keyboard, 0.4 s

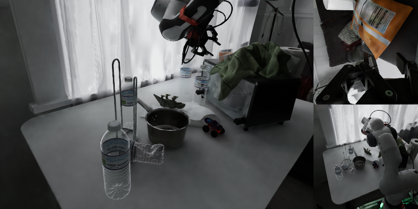R 276 155 937, 84 50 22, -48 87 -12, 52. Camera 412, 2 43 90, 100 -4 0

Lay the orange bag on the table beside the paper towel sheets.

> d15 f18 s2
